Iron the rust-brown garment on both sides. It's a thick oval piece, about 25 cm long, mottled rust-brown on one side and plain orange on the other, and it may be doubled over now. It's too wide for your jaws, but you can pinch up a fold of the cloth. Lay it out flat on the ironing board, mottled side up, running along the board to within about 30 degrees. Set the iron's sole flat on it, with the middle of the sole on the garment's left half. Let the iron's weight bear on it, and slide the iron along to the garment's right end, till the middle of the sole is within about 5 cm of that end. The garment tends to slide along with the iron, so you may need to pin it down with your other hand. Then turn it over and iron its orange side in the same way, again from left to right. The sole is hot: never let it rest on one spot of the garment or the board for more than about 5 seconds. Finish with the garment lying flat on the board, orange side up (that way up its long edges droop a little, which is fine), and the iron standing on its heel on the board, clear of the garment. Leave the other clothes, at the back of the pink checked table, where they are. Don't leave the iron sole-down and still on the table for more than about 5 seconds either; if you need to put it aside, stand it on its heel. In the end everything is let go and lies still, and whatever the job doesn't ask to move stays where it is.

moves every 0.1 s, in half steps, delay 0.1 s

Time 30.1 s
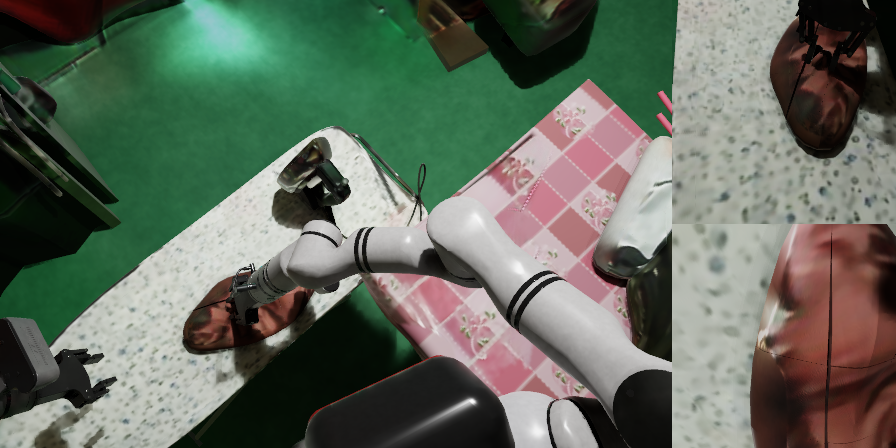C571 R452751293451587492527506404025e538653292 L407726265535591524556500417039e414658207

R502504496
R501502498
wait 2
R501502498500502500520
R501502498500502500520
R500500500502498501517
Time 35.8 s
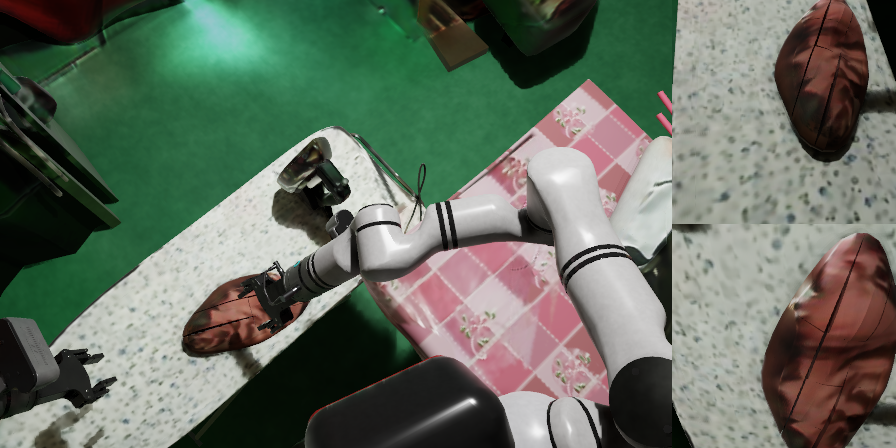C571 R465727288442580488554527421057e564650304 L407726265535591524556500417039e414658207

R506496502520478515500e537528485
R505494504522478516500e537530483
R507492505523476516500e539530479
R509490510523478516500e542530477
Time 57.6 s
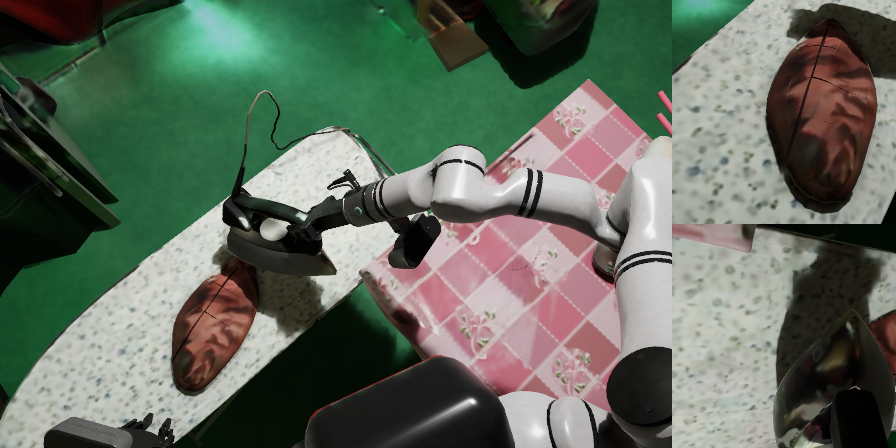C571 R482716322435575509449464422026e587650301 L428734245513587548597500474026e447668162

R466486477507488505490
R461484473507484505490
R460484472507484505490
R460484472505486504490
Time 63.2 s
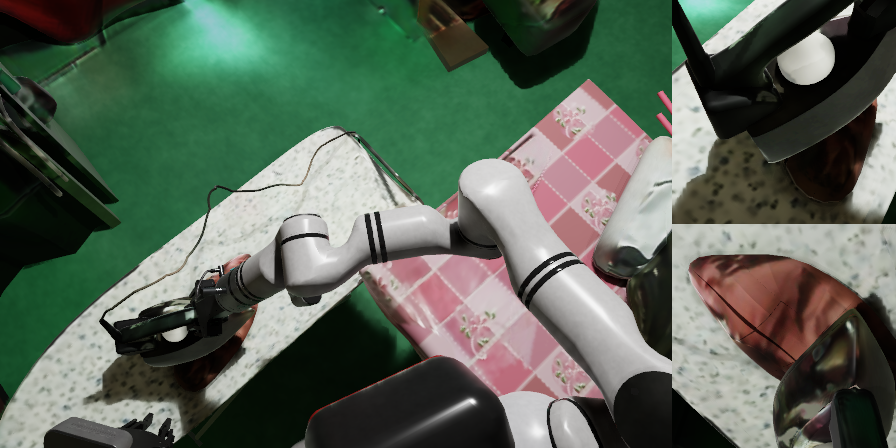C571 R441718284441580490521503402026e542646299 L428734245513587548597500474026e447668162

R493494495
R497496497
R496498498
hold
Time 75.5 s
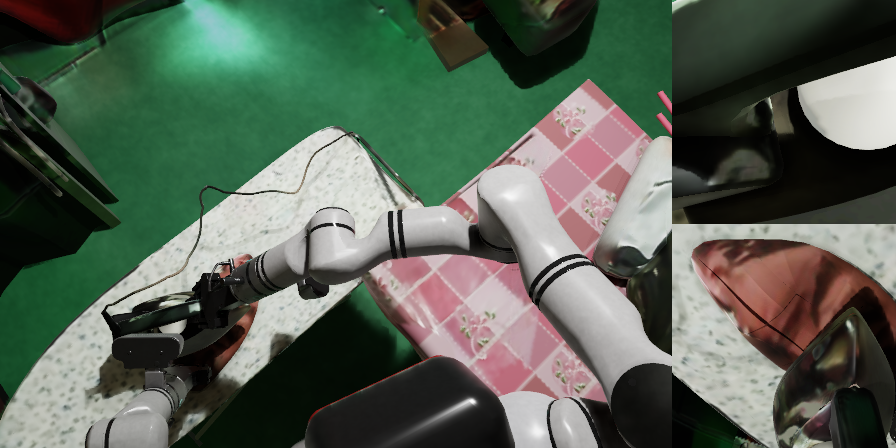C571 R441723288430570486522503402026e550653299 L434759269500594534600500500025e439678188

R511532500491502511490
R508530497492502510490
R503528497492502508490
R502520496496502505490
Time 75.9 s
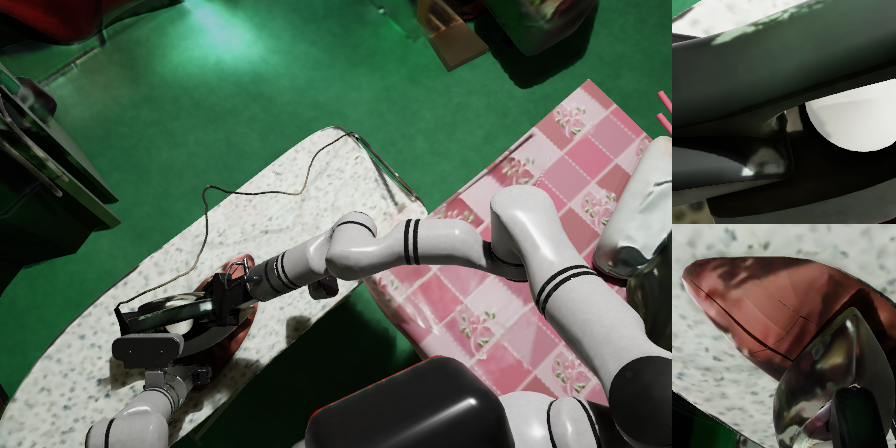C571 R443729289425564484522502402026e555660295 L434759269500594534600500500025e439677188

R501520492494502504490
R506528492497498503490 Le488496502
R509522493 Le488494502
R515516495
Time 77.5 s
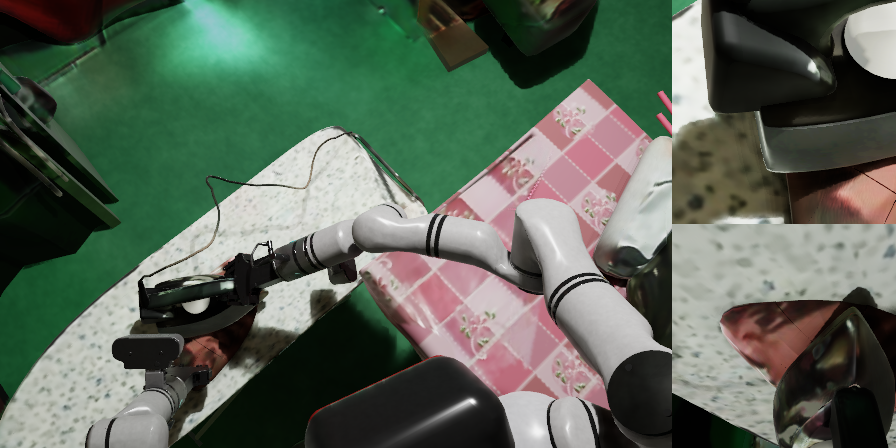C571 R450731298421559486518500402026e562664294 L434759269500594534600500500025e438677188

R527516513
R528516516500500494490
R533516520
R527514513
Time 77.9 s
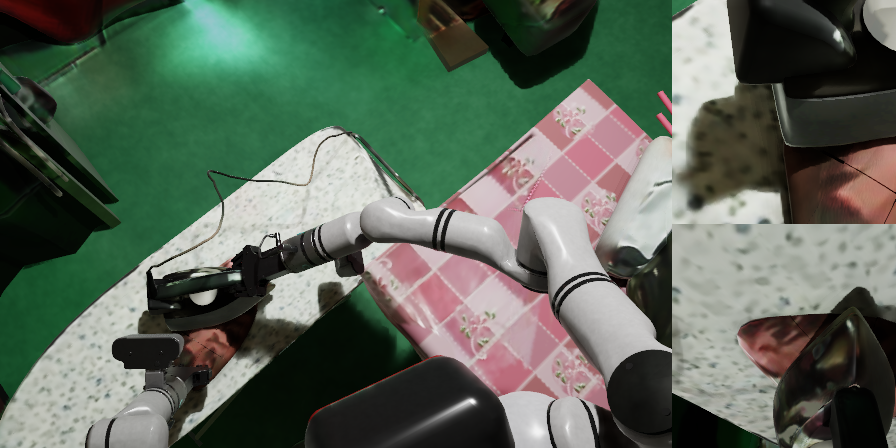C571 R453732302421560487516499401026e564664294 L434759269500594534600500500025e438677188

R527516513
R528516516502500496490
R530516521
R525516513
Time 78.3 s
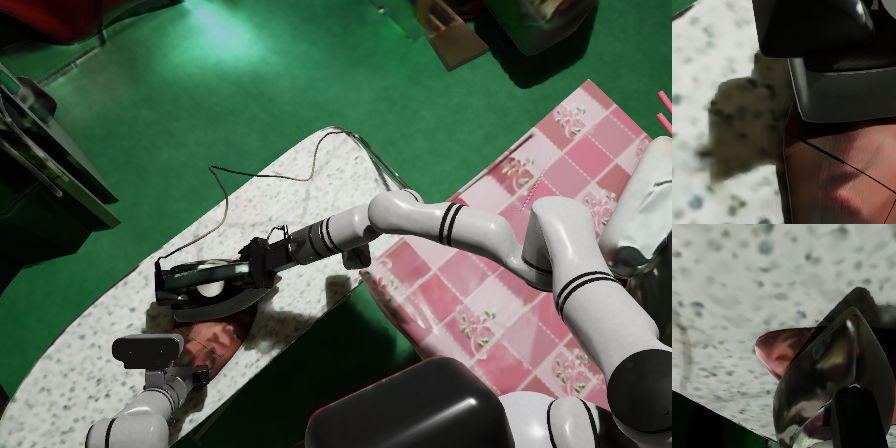C571 R456732306421560488515500401026e566664294 L434759269500594534600500500025e438677188

R524516515
R526516515
R528516521500500496490
R523516512
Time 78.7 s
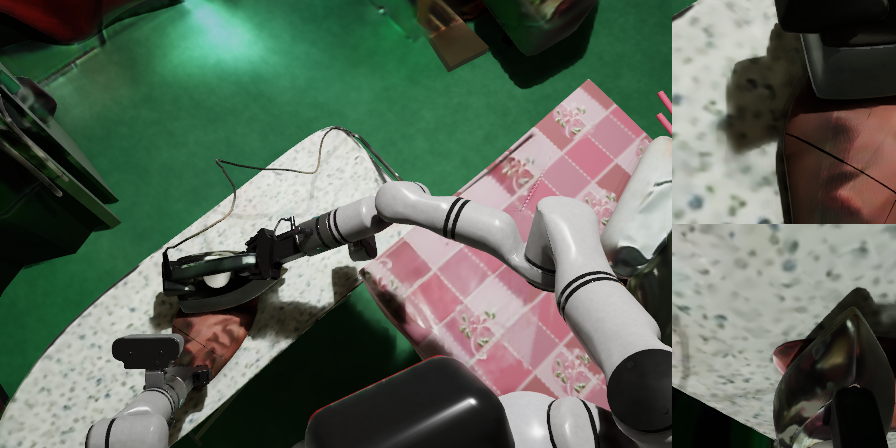C571 R458732310420559488515500401026e566664294 L434759269500594534600500500025e438677188

R524516515
R527516518500500496490
R529516523
R522516514
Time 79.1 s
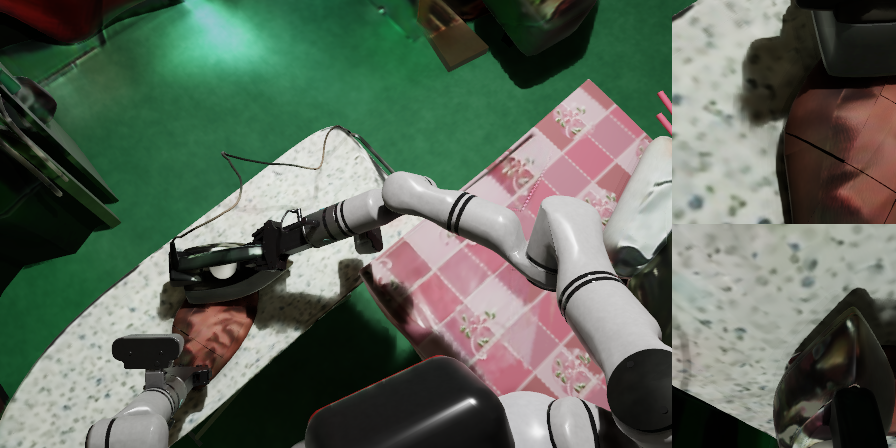C571 R461733314420559489513500401026e567664295 L434759269500594534600500500025e438677188

R523516512
R524514515500498496490
R527514518
R522514509
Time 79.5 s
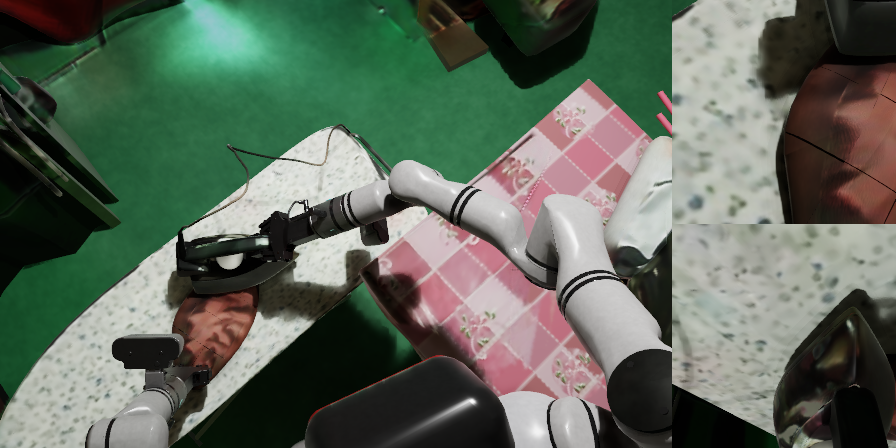C571 R464733319420560491512500401026e567663295 L434759269500594534600500500025e438677188

R514502497500498494490 L501488498
R505488487499496493490 L502476496
R503480488499494493490 L502468496
R499476491500496494490 L502470494
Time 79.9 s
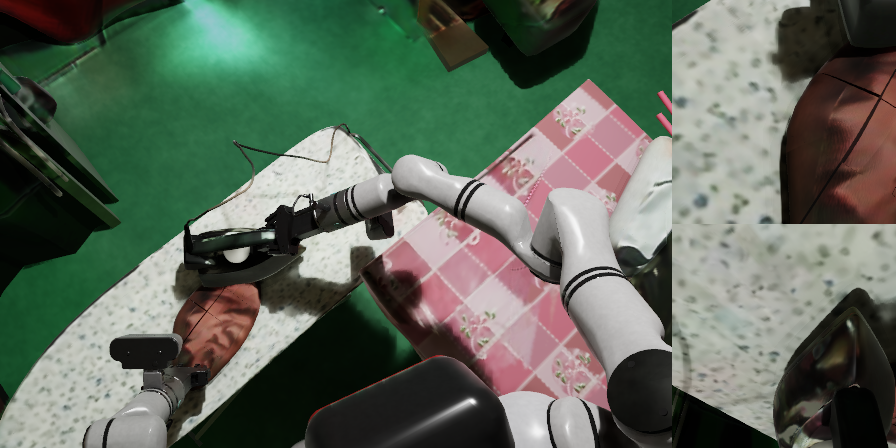C571 R466733320423563491511500401026e568661297 L434756268500594534600500500025e437676188

R498472490500496494490 L502470494
R497476492500496494490 L504474495
R504478500500498494490 L502478494503504499500
R510476502501500492490 L499478491505506498500
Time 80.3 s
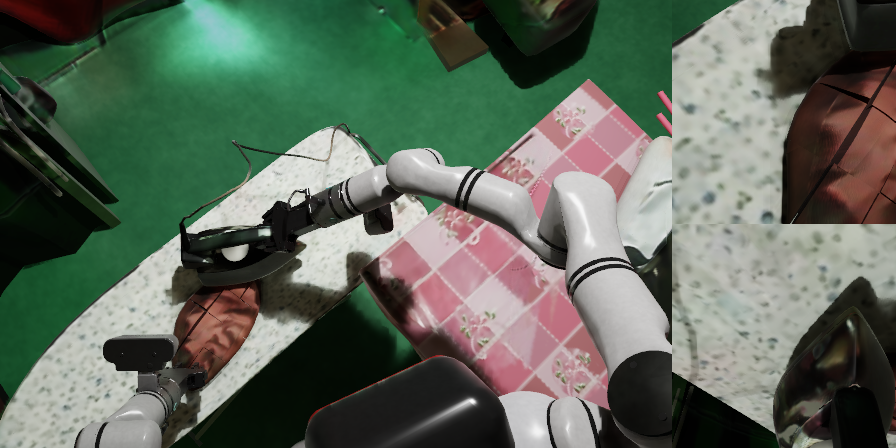C571 R466728320425566491511499401026e569656300 L434750267500594534600500499025e436675186

R515476506502500490490 L496478490505508498500
R514474508504498491490 L495478491505508498500
R514474508501500492490 L496478494507508499500
R513478505501500492490 L496480494507508499500
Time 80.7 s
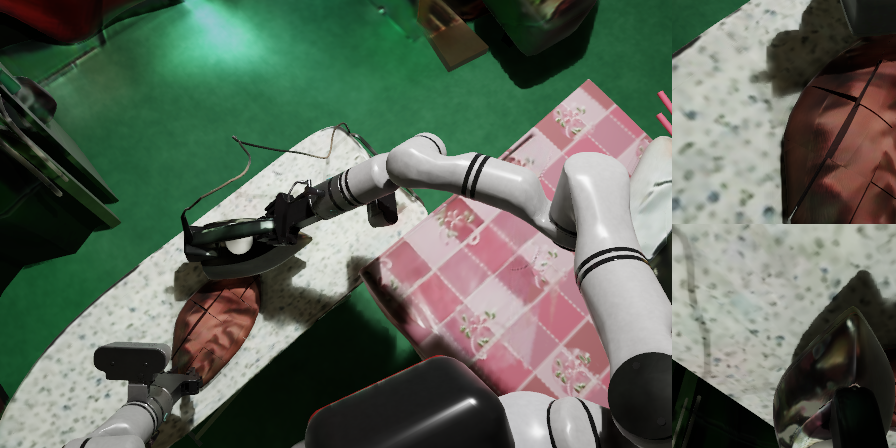C571 R468722322429570493509499400026e571650304 L433746265503593538600500493025e433672182

R518486508501500492490 L499486493505508498500e485482479
R524490510501500492490 L496490494505508498500
R528494512501502492490 L498492495505508498500
R527494513501502492490e512490503 L496494494505506498500
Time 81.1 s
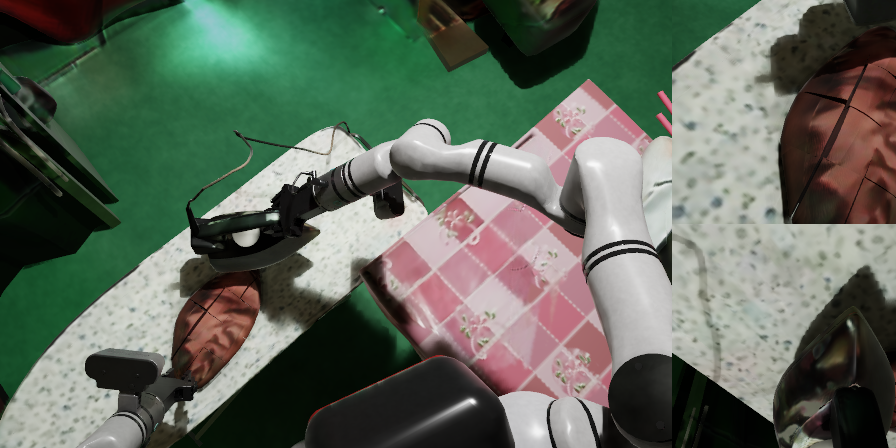C571 R471720324432573495507500400026e573646306 L432744264506591540599499488025e431669178

R527492513501502492490e512492503 L496494494505508498500
R527492513499504493490 L496492494505508498500
R529492514499504493490 L495492496506508496500
R527492513500504494490 L497494497505506498500
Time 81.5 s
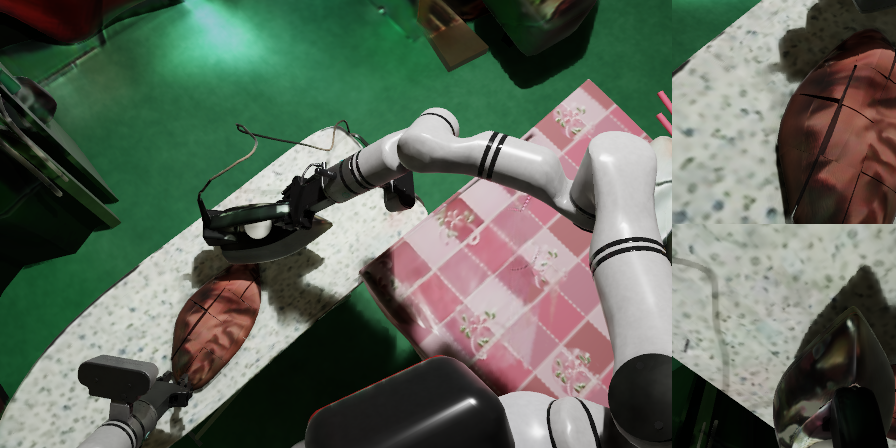C571 R476718328435576497505500400026e575644307 L431743263510590543598498481025e429667175

R525492513501502492490 L496494494505506498509
R525494513501502492490 L498492495507508499509
R528494516501504492490 L493492495505506498506
R528494516501504492490 L496494494505506498500
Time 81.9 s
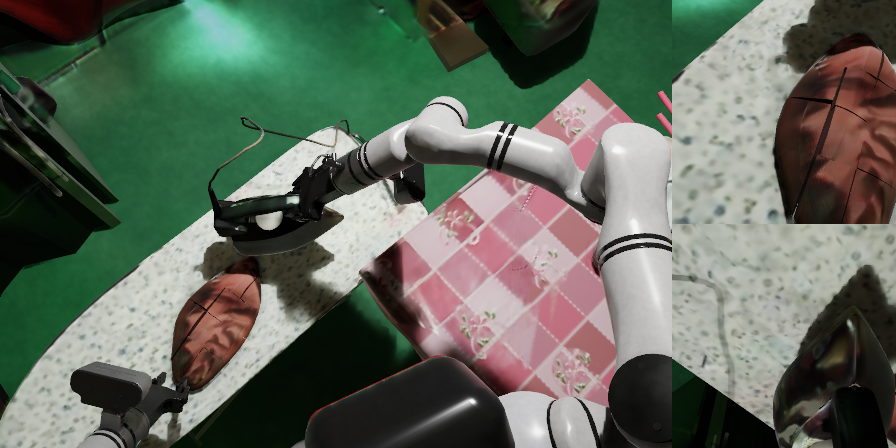C571 R480716331438579499501500400026e577641308 L430742261513588546597498476033e428664172

R529494514499502491490 L495492496505508498500
R529494514499502491490 L496492494506506496500
R529492514499504493490 L495492496507506499500
R524492515500504494490 L498494495505506498500
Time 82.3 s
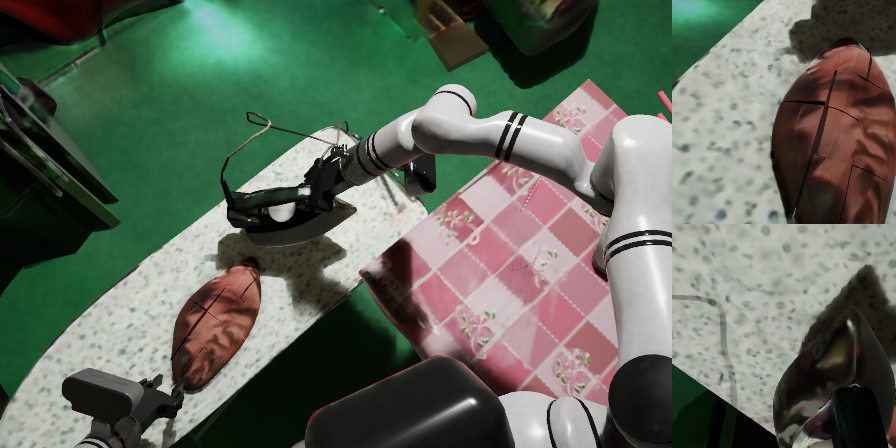C571 R485715334442582501499500400026e578637308 L429741260517586548596498470034e427662170

R525492513500504494490 L498494495505506498500
R525492513501502492490 L495492496505506498500
R529494514499502491490 L495492496505506498500
R525496513499504491490 L496492498505506498500
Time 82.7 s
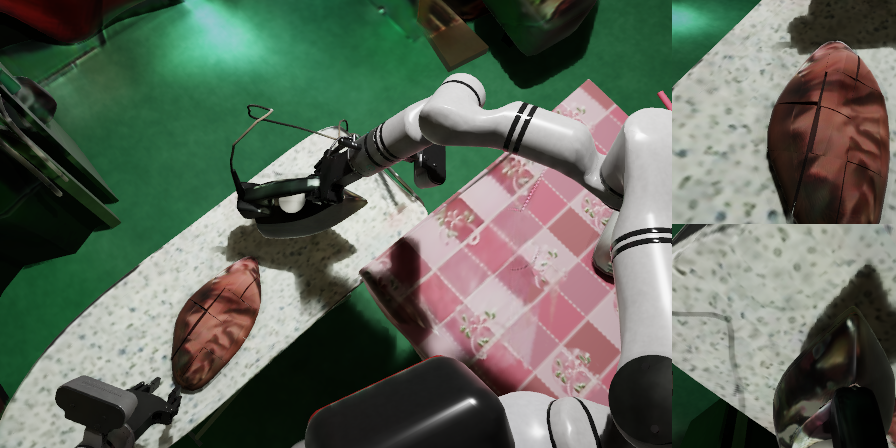C571 R489713337445584503496501400026e580635309 L428740259520584550594498465034e426660168

R523496512500504494490 L499494497505506498500
R520494510 L499494497503504497500
R520496509500502494490 L497494497503504497500
R518498508499504493490 L499496497
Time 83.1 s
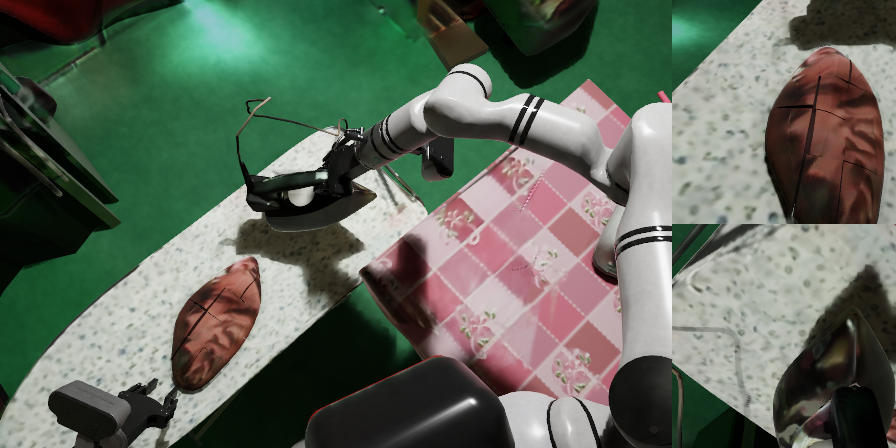C571 R493712339448585504494501400026e580633309 L427739258523583551592498462034e426659168

R517496507 L501496498503504499500
R518498508 L501496498
R517498507500502496490 L499496497503502499500
R515498506 L501496498
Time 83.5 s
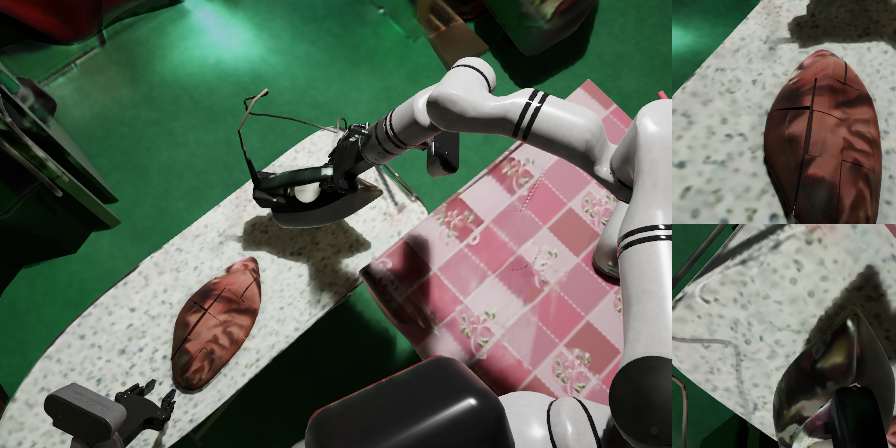C571 R495711341450586505493502400026e581631310 L427738258524582552591499459034e426658167

R513498505500502496490 L501496498503502499500
R510500502
R506502500 L499496497503504497508
R507502499 L500494496503508497508
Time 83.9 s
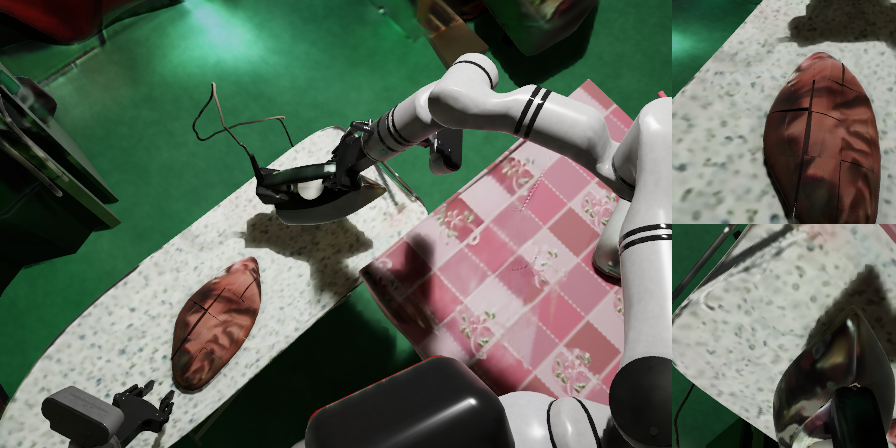C571 R496710342451587506492502400026e581630310 L427738257526581553590499457035e426658167

R507502499 L498494495503508497506
R507502499 L499492497505508498500
R504502500 L497492497505506498500
L497492497505508498500
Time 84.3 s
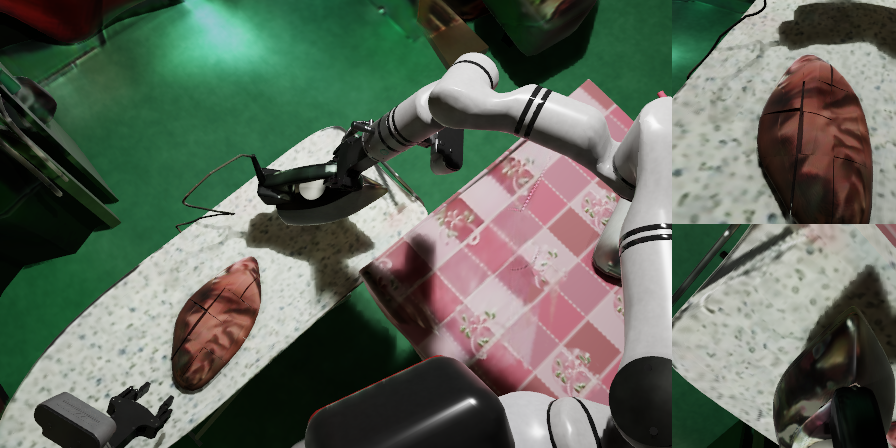C571 R497711342451587505491501400026e581630310 L426737256529579553588499452042e425657167

L498492495505508498500
L499490497506508496500
L500494500505504498500
L501496503
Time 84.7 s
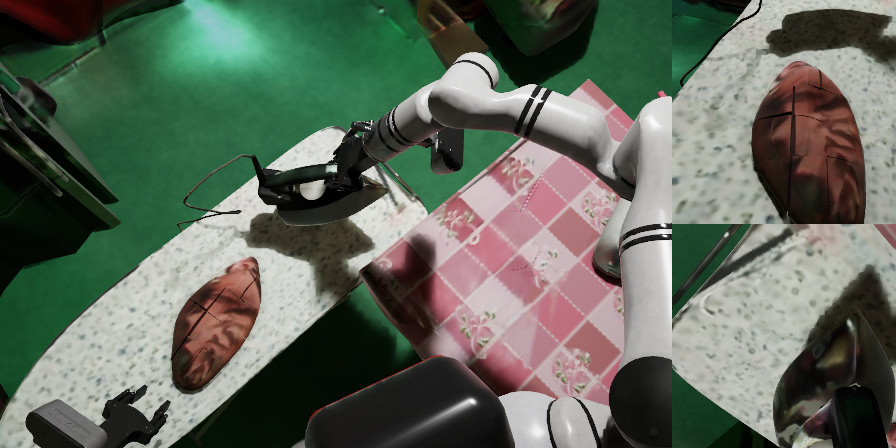C571 R497711342452587505491501400026e581630310 L425736254533577554585500448042e425657167

L505496504
L502496505
L502498505
L503498503
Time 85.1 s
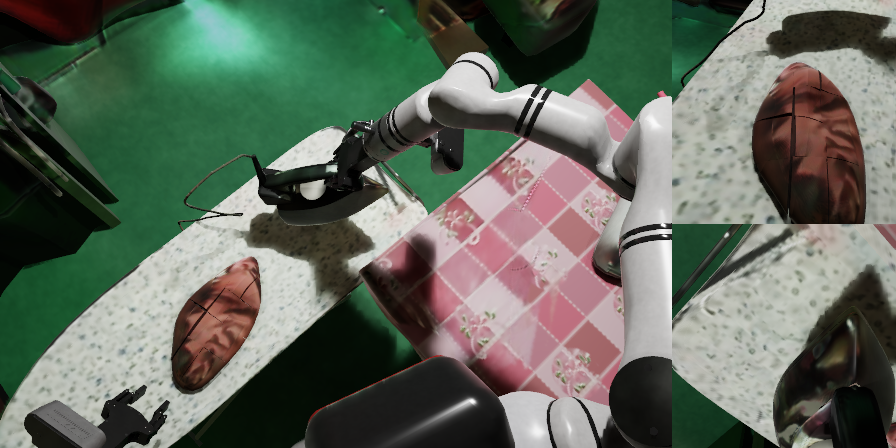C571 R497711342452587505491501400026e581630310 L425736254533577554585500448042e425657167

L503498503
hold
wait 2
L513508527
L526518552503500497500
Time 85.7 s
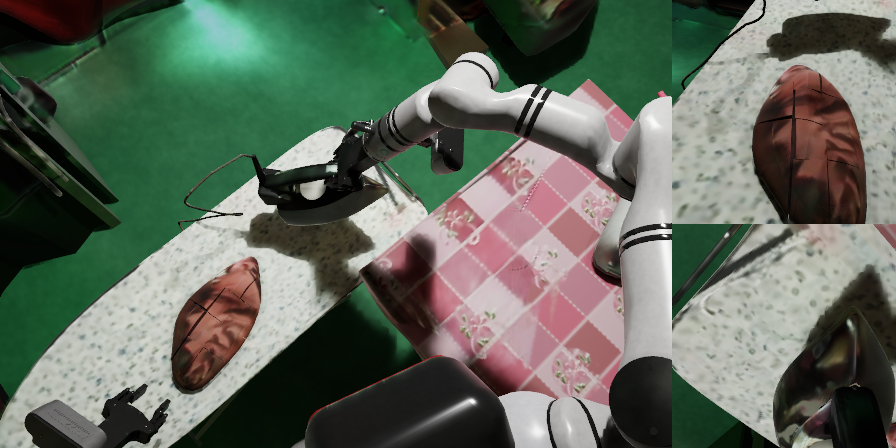C571 R497711342452587505491501400026e581630310 L425736255533577555586500448042e425658168

L535520567505502498500
L522514542
L522512542503502499500
L524520551503502497500
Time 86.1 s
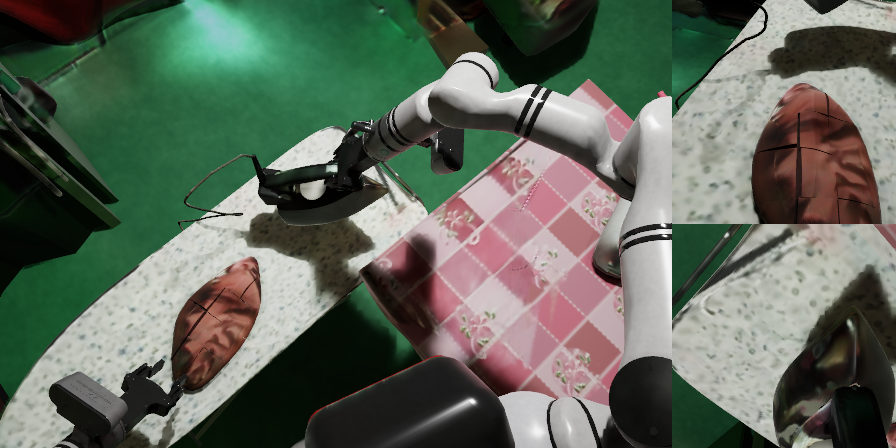C571 R497711342452587505491501400026e581630310 L430739265535575556585500448042e425663174

L533520566505502498500
L521512543
L521516537503502499500
L519526538
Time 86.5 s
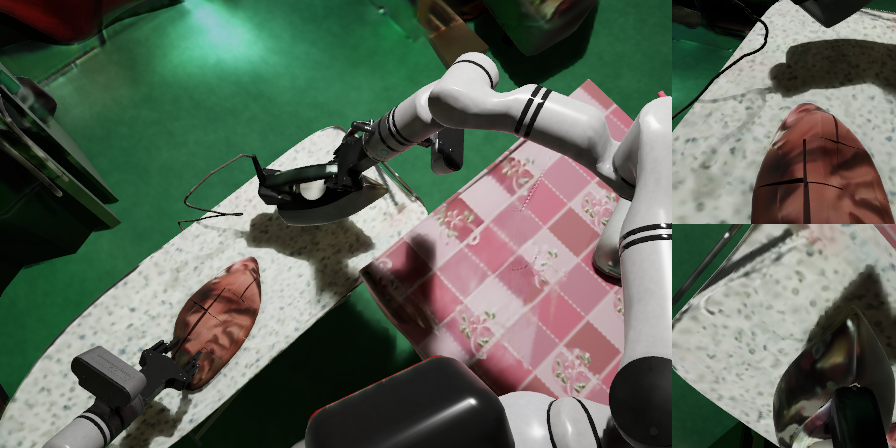C571 R497711342452587505491501400026e581630310 L435742275536573558585500448042e426667181

L524524541503502499500
L515514530
L512518518
L509520515
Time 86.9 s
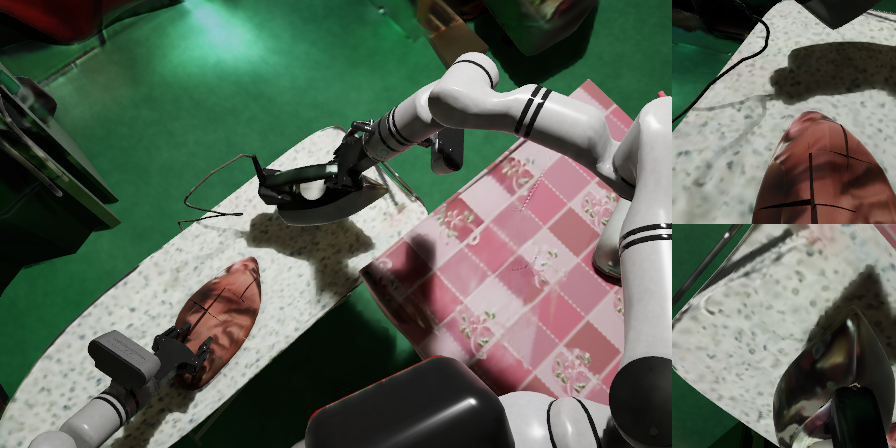C571 R497711342452587505491501400026e581630310 L438746282537572559585500447042e427670187

L508520512
L506514511
L505514509
L506514507
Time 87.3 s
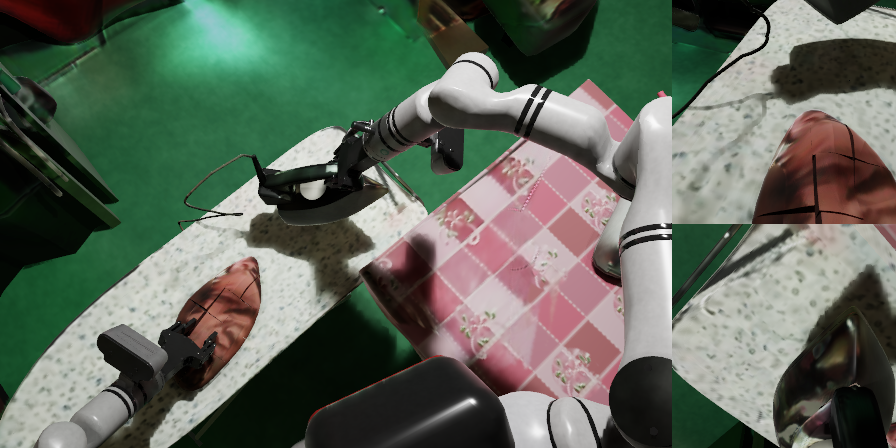C571 R497711342452587505491501400026e581630310 L440750284537572559585500447042e428672190

L505512504
L502512501
L501512498
L501510498
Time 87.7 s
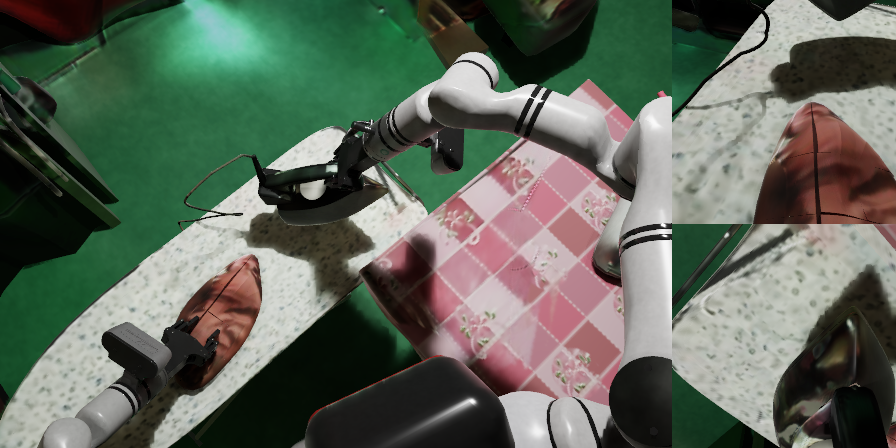C571 R497711342452587505491501400026e581630310 L440752285537572559585500447042e429672191

L499508497
L500506496
L500506496
L500506496
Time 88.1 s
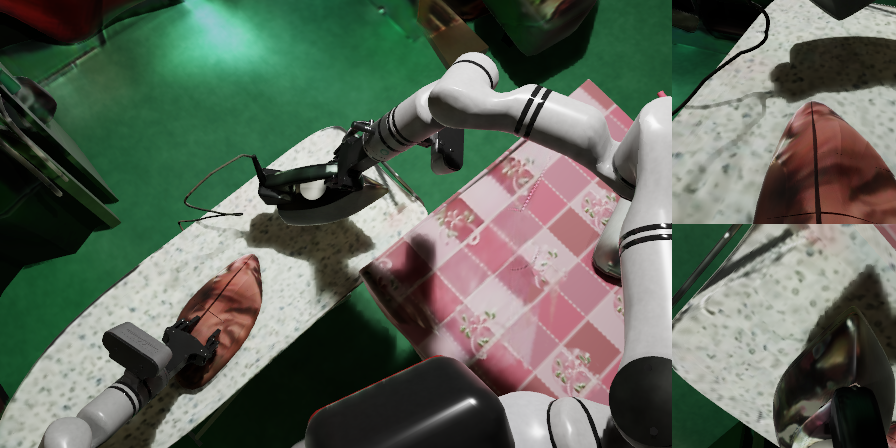C571 R497711342452587505491501400026e581630310 L440752285537572559585500447042e429673191

L500506496
L500506496
L499504497
L500504496
L500506496
L499504497
L499504497
L500504496
L500504496
L500504496
L500504496
L499504497
L499504497500500500460
L500504496500500500460
L500504496498500499470
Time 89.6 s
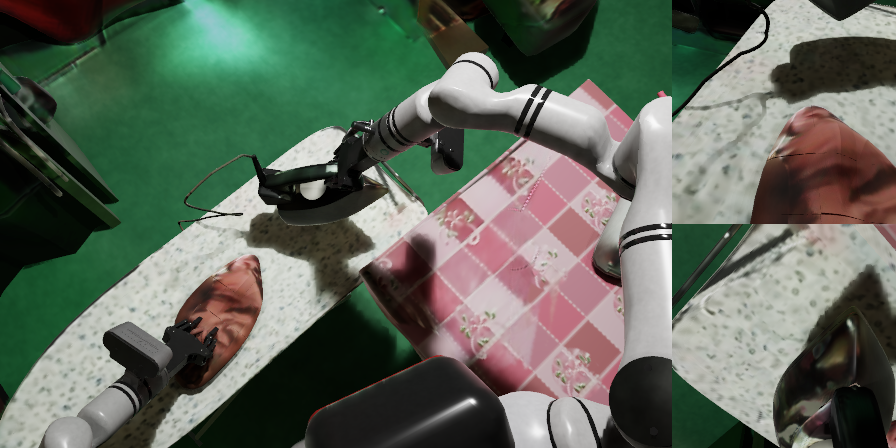C571 R497711342452587505491501400026e581630310 L441752285537571560585500447031e429673192

L500502496498500499471
L500502496497500501471
L500502496
L499502497
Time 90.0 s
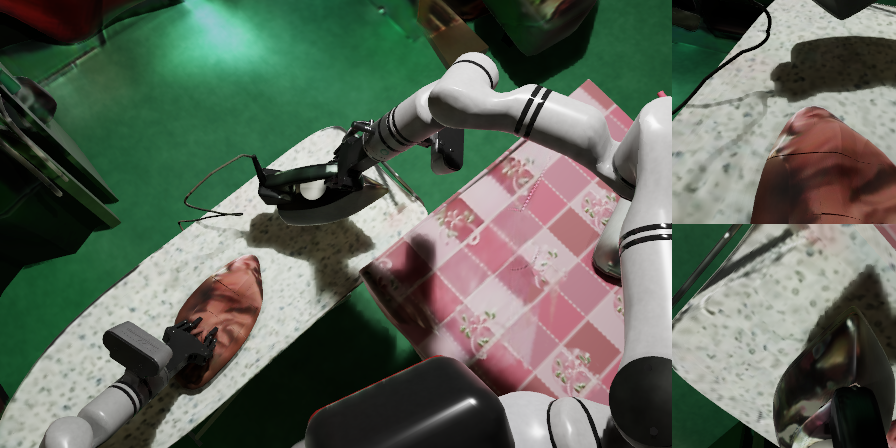C571 R497711342452587505491501400026e581630310 L441752285537572559585500448030e429673192

hold
hold
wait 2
L499488497
L499476497
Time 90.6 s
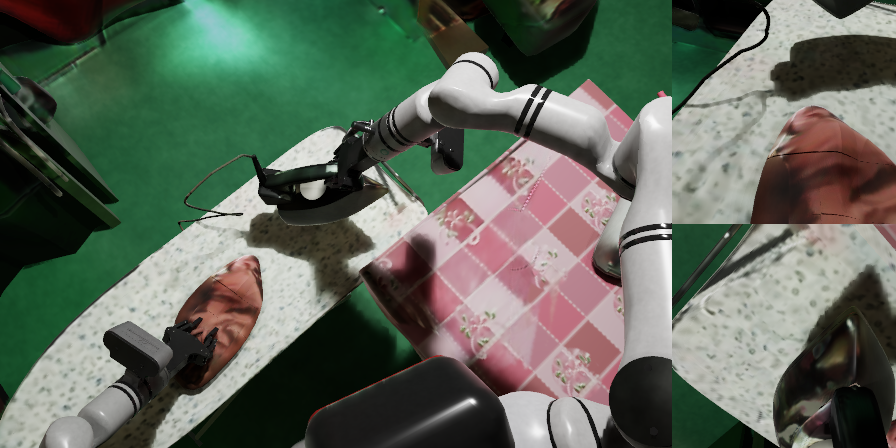C571 R497711342452587505491501400026e581630310 L441752285537572559585500447030e429672191

L500462504499500502490
L505450515498500504472
L507444518495502507488
L509442521490502509500
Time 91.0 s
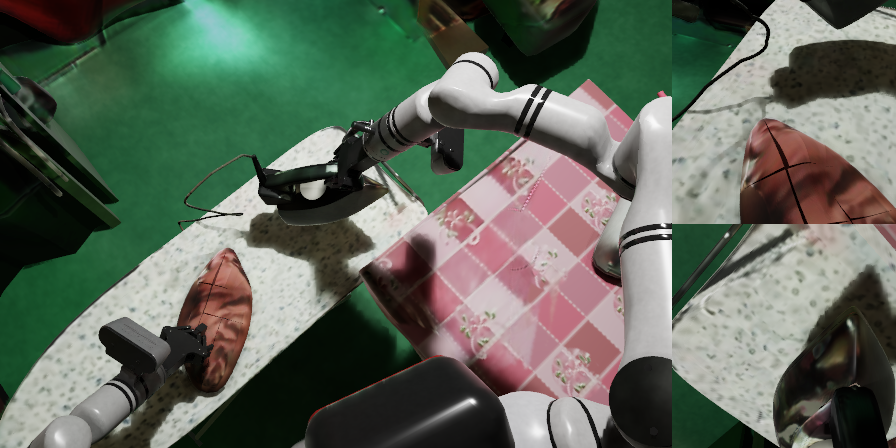C571 R497711342452587505491501400026e581630310 L441746284535575556586499448000e426670189

L500500500500500500500
L500500500500500500500
L503496497493492495500
L508474523
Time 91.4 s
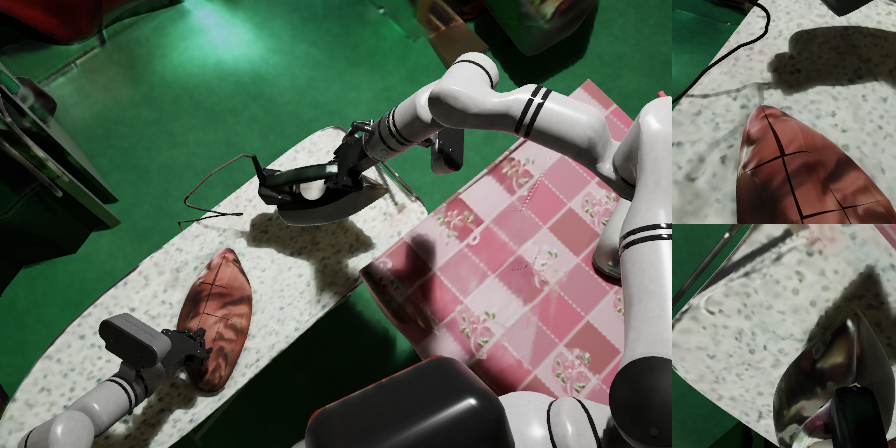C571 R497711342452587505491501400026e581630310 L441744283534579552586497449000e424668190

L502492510
L503490508
L503490508
L503490508
L503492508
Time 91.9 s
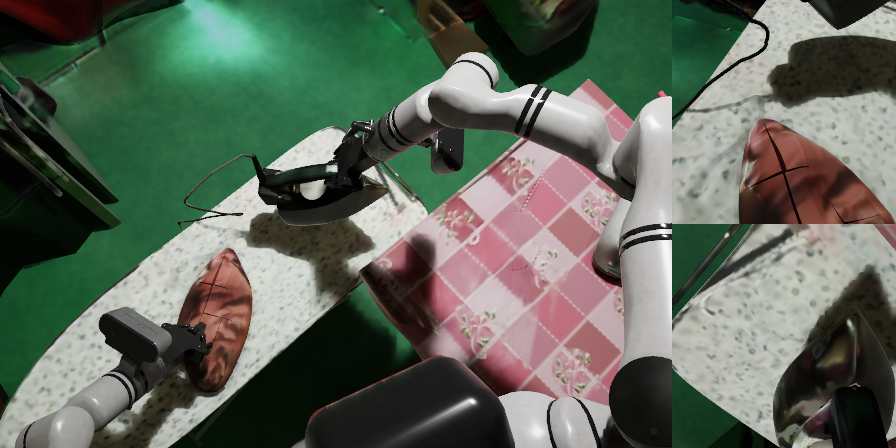C571 R497711342452587505491501400026e581630310 L441743284534578552586497449000e423668191

L502494505
L500496504
hold
hold
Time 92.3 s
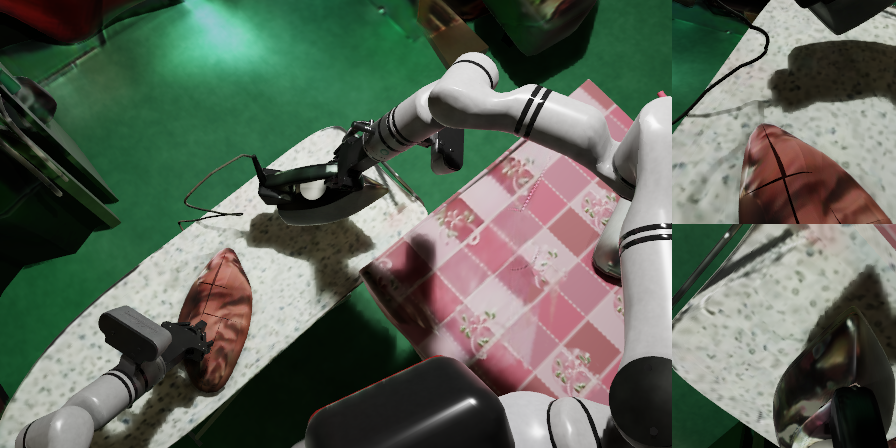C571 R497711342452587505491501400026e581630310 L442742285534578553586497449000e423668191

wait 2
L500502500494494504514
L499506497489488506509
L501506498487488510515
L500508496485486509508
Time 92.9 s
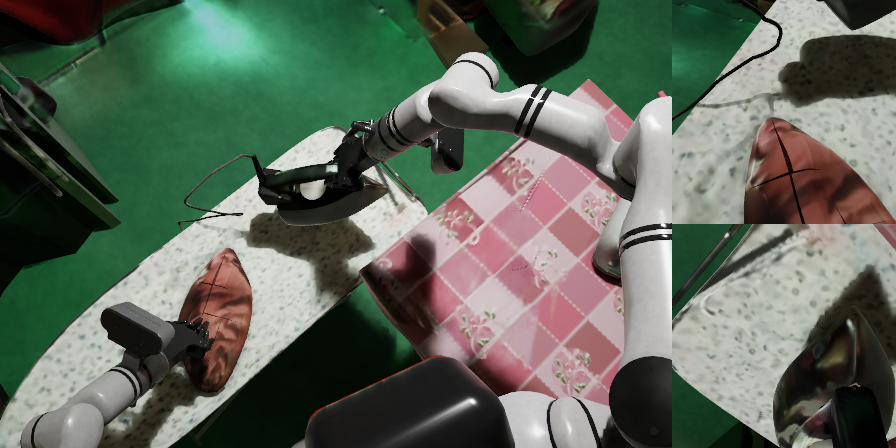C571 R497711342452587505491501400026e581630310 L441742285528581551589497455010e423668192

L503506497487488510514
L503508497487488510510
L503506497486488507514
L503506497486488507510
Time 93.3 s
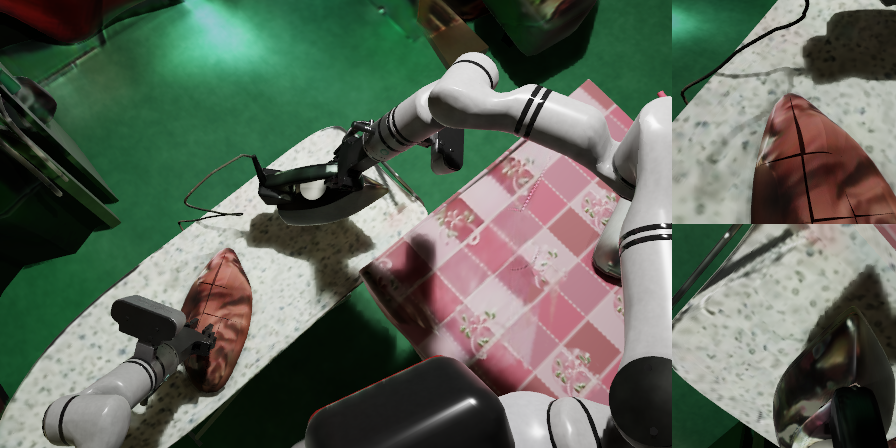C571 R497711342452587505491501400026e581630310 L441744284518587545594498466026e424669195

L503506497486488507514
L505506498486488507510
L504516500491494505506
L504522502
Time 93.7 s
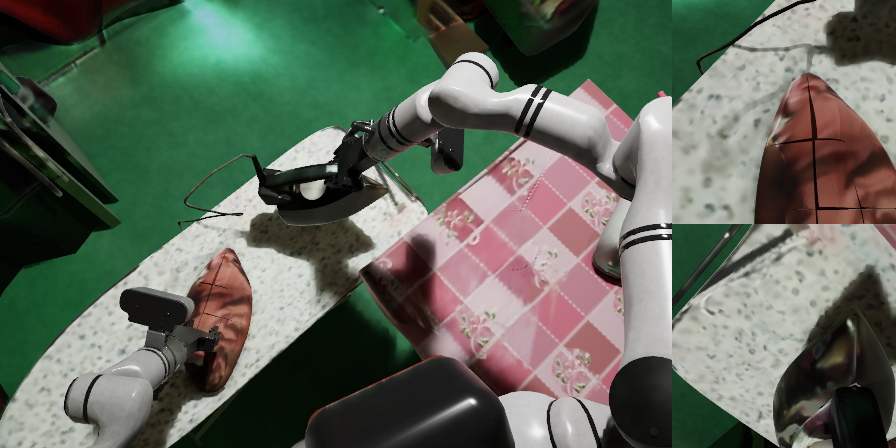C571 R497711342452587505491501400026e581630310 L441745284510592538597500475041e426671200

L501520498
L502516501
L503516499
L502518496
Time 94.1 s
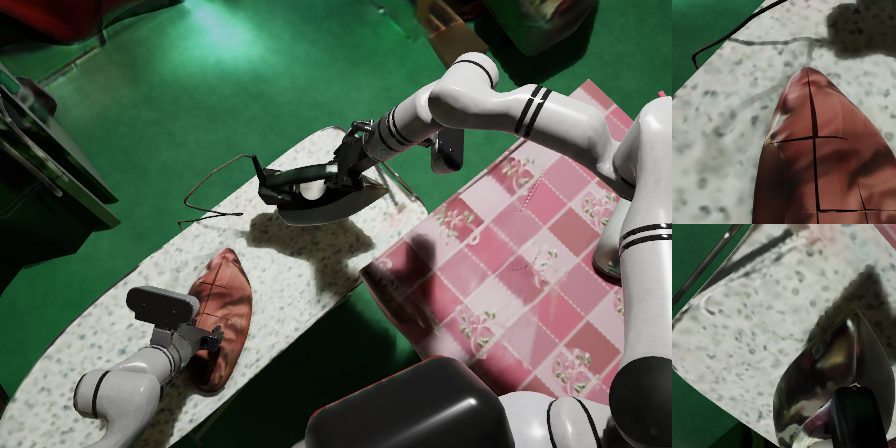C571 R497711342452587505491501400026e581630310 L441748284510592537597500474041e427672201

L502516496
L502514496
L501512498
L501512498
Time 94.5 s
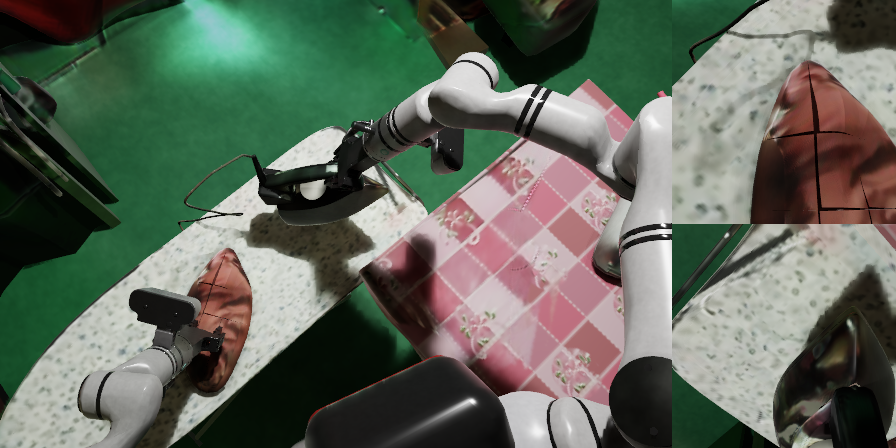C571 R497711342452587505491501400026e581630310 L441751284510592537597500474041e428672201

L503512499
L503508497
L502506496
L502504494
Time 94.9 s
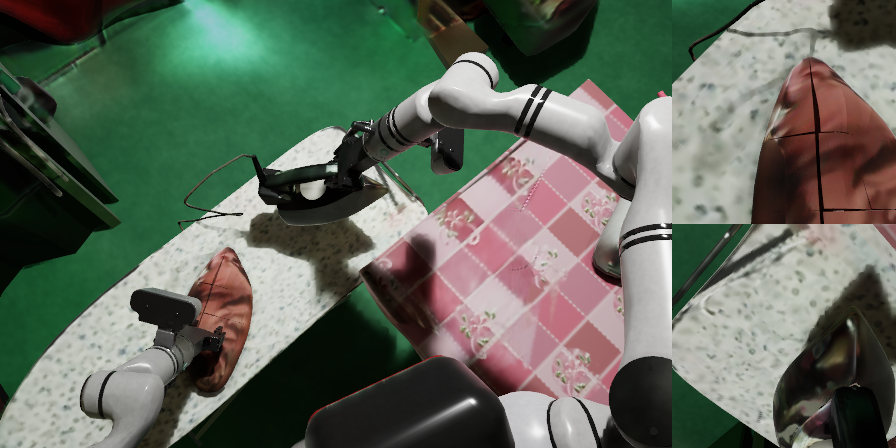C571 R497711342452587505491501400026e581630310 L441752285510592538597500474041e428673201

L502504494
L502504494
L502504496
L502504496
L502504496
L502502496
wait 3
L501498498
L501494498
L498496499500500500460
L497496501502500501460
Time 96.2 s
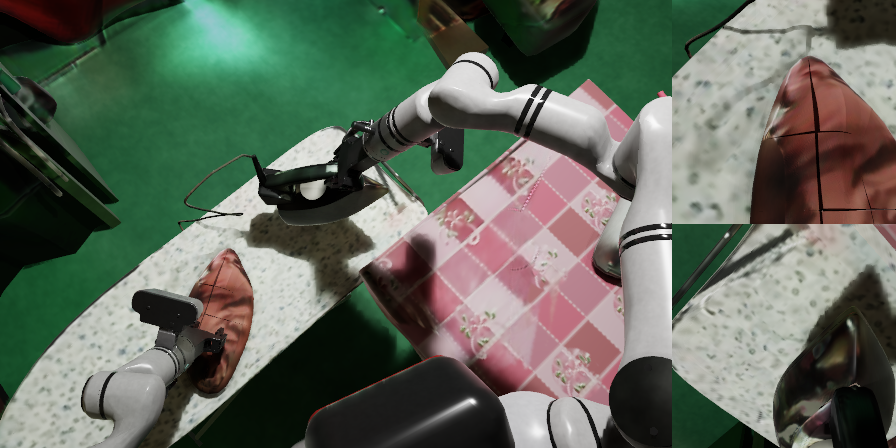C571 R497711342452587505491501400026e581630310 L442752284510592537597500474036e428673201

L495498502502498501470
L495498502502498501477
L496498505499500502477
L496498505499500502477
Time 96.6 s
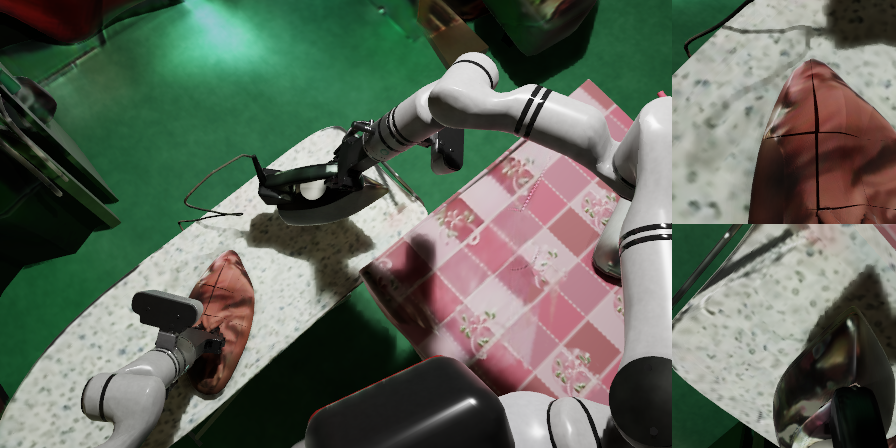C571 R497711342452587505491501400026e581630310 L442752284510592537597500475024e428673201

L497498503
L497498503
L498498504
hold
